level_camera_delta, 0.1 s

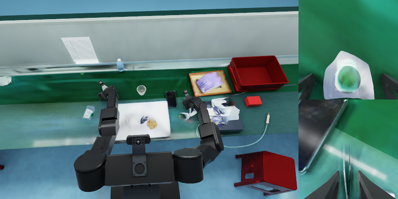R 285 1233 623, -25 86 44, 85 -1 52, 28. L -337 1241 706, -33 86 38, 76 1 65, 99. Camera 1234, 0 88 47, 100 0 0

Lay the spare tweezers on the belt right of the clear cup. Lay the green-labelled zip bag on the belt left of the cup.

R498510497499500500498 L500507498499500499498
